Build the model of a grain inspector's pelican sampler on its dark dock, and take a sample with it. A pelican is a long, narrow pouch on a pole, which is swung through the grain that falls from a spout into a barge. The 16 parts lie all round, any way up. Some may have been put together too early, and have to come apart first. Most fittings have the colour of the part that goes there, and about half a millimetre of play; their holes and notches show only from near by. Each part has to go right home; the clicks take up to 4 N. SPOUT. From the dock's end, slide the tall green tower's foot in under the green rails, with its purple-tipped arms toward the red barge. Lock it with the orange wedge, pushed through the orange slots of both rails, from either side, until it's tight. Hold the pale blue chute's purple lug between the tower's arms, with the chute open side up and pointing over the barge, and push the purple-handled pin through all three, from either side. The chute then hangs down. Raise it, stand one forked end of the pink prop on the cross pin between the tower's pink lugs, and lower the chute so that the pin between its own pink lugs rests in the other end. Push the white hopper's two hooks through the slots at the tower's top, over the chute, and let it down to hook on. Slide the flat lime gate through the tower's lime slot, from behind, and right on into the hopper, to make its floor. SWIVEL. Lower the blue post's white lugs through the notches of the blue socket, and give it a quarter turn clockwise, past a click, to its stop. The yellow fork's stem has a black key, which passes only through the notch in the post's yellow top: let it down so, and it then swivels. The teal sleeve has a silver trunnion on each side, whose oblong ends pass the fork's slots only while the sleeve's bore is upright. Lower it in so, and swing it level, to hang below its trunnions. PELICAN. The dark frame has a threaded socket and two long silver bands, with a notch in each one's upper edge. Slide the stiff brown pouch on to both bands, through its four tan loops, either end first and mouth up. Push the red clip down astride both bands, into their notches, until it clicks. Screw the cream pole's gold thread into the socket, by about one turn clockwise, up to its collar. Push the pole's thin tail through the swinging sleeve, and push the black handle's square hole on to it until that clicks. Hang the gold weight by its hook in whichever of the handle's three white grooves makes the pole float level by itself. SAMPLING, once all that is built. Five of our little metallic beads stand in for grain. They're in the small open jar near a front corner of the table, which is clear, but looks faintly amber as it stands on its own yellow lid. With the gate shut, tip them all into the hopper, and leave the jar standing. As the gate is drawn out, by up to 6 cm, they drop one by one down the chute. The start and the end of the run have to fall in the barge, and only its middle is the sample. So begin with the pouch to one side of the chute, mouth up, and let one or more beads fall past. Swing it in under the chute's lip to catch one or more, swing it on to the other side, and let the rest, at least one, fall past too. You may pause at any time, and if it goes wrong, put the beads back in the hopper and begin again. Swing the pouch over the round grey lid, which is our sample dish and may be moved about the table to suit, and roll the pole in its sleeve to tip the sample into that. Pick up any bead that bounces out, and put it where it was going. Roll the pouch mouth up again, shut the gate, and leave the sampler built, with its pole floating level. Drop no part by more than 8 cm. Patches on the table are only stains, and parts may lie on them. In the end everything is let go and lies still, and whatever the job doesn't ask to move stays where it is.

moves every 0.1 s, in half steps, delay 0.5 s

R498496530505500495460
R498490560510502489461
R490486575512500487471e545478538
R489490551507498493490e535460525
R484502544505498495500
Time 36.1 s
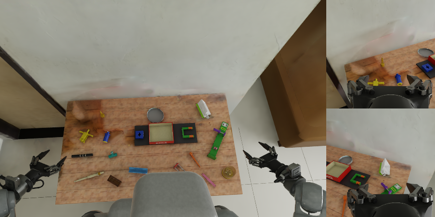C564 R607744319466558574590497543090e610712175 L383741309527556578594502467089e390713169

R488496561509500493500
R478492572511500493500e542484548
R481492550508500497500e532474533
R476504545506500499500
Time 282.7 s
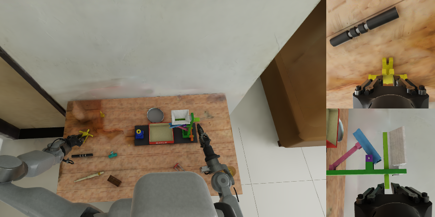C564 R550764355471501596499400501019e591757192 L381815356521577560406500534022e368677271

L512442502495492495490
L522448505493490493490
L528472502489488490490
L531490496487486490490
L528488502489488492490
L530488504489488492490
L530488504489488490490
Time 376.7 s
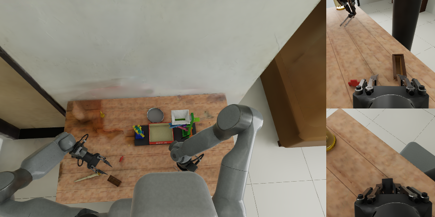C564 R542812290524594476430500429025e571661317 L429803298567566465453501412045e362696258

R497496504 L498500488
R499496504 L498500488
R500496502 L500498488
L499498490
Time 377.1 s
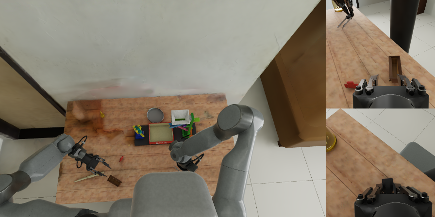C564 R542811290524594476430500429025e571661317 L428802296567565464453501412045e361696256

L498498488
R500498500 L498500488
L498500488500500498500
R500498500 L499498490
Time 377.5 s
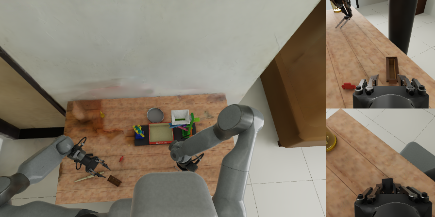C564 R542811290524594476430500429025e571660317 L428802294567565464453501412045e361695254

R500498500 L499498490
L501500492
L499502496
hold
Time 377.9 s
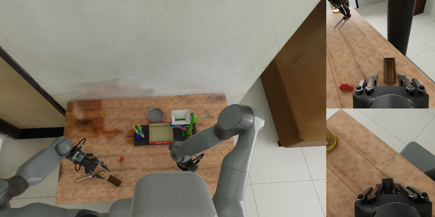C564 R542810290524594477430500429025e571660317 L428801292568565464453501412045e360695251

hold
L505510495
L509518491
L512520489
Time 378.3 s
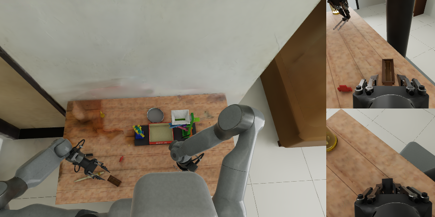C564 R542810290524594477430500429025e571660316 L427801291568564465453502412045e360695250

L512518489498502500500
L509516491
L507516493
L505514495
L507512495
